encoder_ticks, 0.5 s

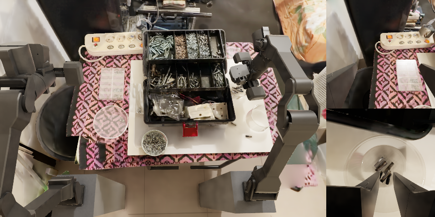R joints -3 119 96 -70 -9 -103, 385 -300 40, -4 17 -98, 98 17 -1, 18. L joints 0 69 73 -44 1 1, 349 308 257, 77 -1 -64, -2 -100 0, 86. Camera -20 15 848, 36 -2 -93, -2 -100 1
2016,3400,3140,1251,1940,878,18,2053,2834,2882,1549,2061,2058,86

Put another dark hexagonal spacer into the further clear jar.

2069,3193,3004,1207,2044,966,19,2053,2834,2882,1549,2061,2058,86
